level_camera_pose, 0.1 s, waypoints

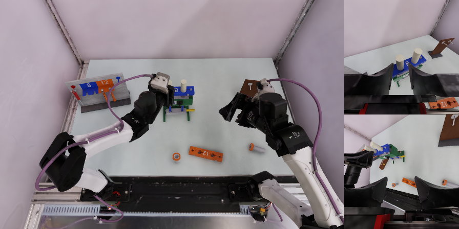R 208 685 411, -34 52 79, 87 50 4, 83. L -27 706 546, 39 7 92, 92 0 -39, 44. Camera 960, -1 86 51, 100 1 0
R552671353466552579587550504083 L493677387539507592592500461044

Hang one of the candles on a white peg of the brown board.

L494676389540505592592500460043
